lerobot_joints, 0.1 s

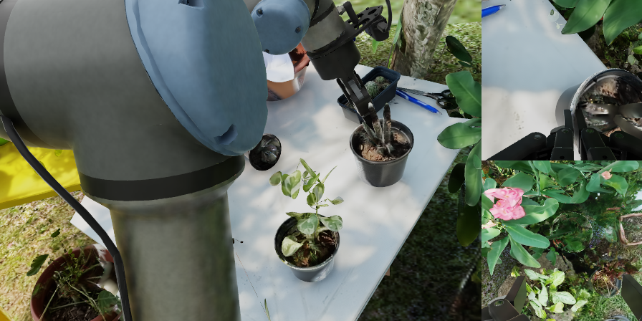R joints -73 -54 -112 -77 81 14, 374 -376 420, 46 -3 -89, -2 -100 3, 88. L joints -85 -119 -89 -71 67 66, 632 125 108, -10 -40 -91, -85 -43 29, 5. Camera 0 0 713, 59 39 -71, 32 -92 -24
{"right_j1.pos": -73.3, "right_j2.pos": -54.5, "right_j3.pos": -112.0, "right_j4.pos": -77.3, "right_j5.pos": 80.7, "right_j6.pos": 14.2, "right_grip.pos": 100, "left_j1.pos": -84.8, "left_j2.pos": -118.6, "left_j3.pos": -88.9, "left_j4.pos": -71.0, "left_j5.pos": 67.2, "left_j6.pos": 66.3, "left_grip.pos": 6}

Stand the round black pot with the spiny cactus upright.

{"right_j1.pos": -73.3, "right_j2.pos": -54.5, "right_j3.pos": -112.0, "right_j4.pos": -77.3, "right_j5.pos": 80.7, "right_j6.pos": 14.2, "right_grip.pos": 100, "left_j1.pos": -84.2, "left_j2.pos": -120.0, "left_j3.pos": -87.2, "left_j4.pos": -73.9, "left_j5.pos": 65.9, "left_j6.pos": 67.1, "left_grip.pos": 0}
